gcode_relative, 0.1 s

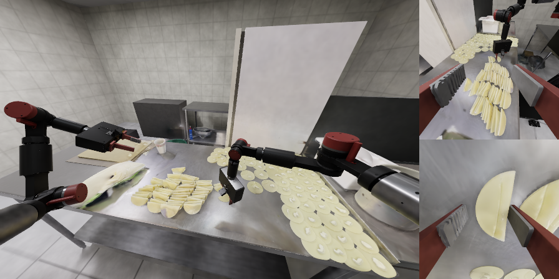R 482 -94 10, 3 2 -100, 91 41 4, 53. L 531 331 308, 11 -89 -43, -99 -13 1, 60. Base. Camera 100 2 583, 87 0 -50, 0 -100 0

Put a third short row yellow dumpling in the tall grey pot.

T1 G91 G1 X-4.3 Y-2.0 Z-0.1 A0.0 B0.0 C0.0 S53.7
T2 G91 G1 X0.0 Y0.0 Z0.0 A0.0 B0.0 C0.0 S60.1
